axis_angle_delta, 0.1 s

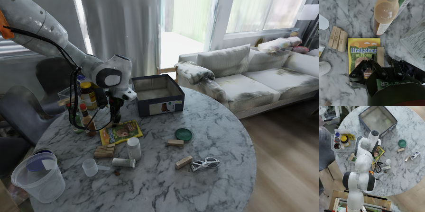R 600 32 31, -24 14 -96, 51 86 0, 50. Camera 231 -515 567, 67 47 -57, 57 -82 0

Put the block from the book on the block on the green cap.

position: 0.0 0.2 -0.1; rotation: 0.08 -0.88 0.48 0.3; gripper: 5.0
